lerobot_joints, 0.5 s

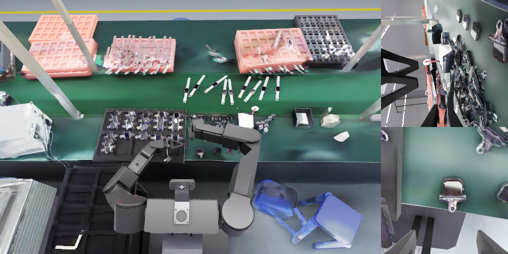R joints -79 18 95 -88 -95 -60 74, 469 -57 165, -3 -1 -100, 18 -98 0, 54. L joints 26 -28 -41 84 -60 -5 49, 437 44 132, 17 -97 -17, -4 17 -99, 8. Camera -86 -47 1352, 47 3 -88, 2 -100 -2
{"right_j1.pos": -78.5, "right_j2.pos": 17.9, "right_j3.pos": 95.0, "right_j4.pos": -87.6, "right_j5.pos": -95.0, "right_j6.pos": -59.9, "right_j7.pos": 74.0, "right_grip.pos": 54, "left_j1.pos": 26.1, "left_j2.pos": -28.4, "left_j3.pos": -40.9, "left_j4.pos": 84.2, "left_j5.pos": -59.6, "left_j6.pos": -5.1, "left_j7.pos": 49.0, "left_grip.pos": 8}

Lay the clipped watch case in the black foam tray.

{"right_j1.pos": -74.1, "right_j2.pos": 19.0, "right_j3.pos": 98.7, "right_j4.pos": -85.0, "right_j5.pos": -98.9, "right_j6.pos": -55.9, "right_j7.pos": 69.1, "right_grip.pos": 55, "left_j1.pos": 22.9, "left_j2.pos": -37.4, "left_j3.pos": -36.9, "left_j4.pos": 85.0, "left_j5.pos": -55.2, "left_j6.pos": -0.5, "left_j7.pos": 54.4, "left_grip.pos": 0}
